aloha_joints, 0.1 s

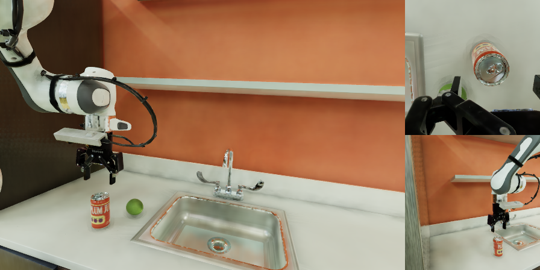R joints 8 -10 7 -149 4 139 3, 408 113 155, -2 2 -100, -12 99 2, 83. Camera -72 -363 427, 95 28 -17, 29 -95 6
[0.143, -0.180, 0.118, -2.608, 0.069, 2.423, 0.053, 0.99]

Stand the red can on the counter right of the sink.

[0.142, -0.168, 0.134, -2.614, 0.034, 2.453, 0.096, 1.00]
